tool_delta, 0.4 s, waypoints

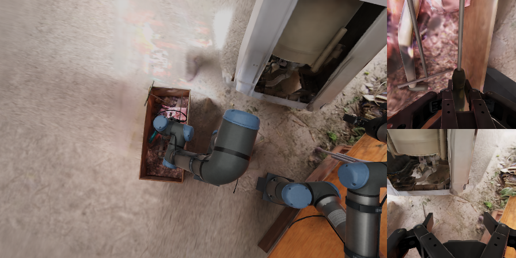R 673 784 177, 14 87 46, 96 -2 -27, 87. L -94 1223 122, 19 96 -21, 97 -21 -10, 23. Camera 1456, 1 99 17, 100 -1 0

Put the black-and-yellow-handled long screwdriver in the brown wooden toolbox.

L426465586490514503477
